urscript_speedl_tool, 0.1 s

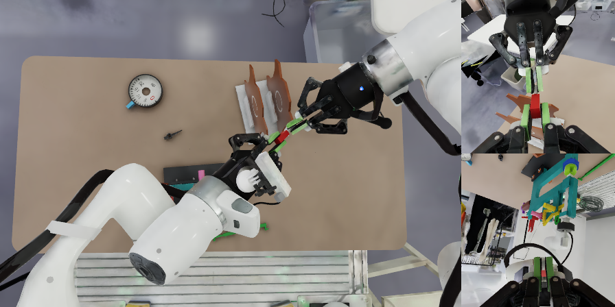R 172 654 111, -71 55 -44, 61 16 -77, 4. L 132 653 79, 66 43 62, 61 16 -77, 11. Camera 1020, 6 99 8, 100 -6 0

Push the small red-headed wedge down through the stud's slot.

speedl(in_tool([0.000, 0.000, 0.000, 0.00, 0.00, 0.00]), a=5) # right
rq_move(249) # right
speedl(in_tool([0.000, 0.000, 0.000, 0.00, 0.00, 0.00]), a=5) # left
rq_move(255) # left
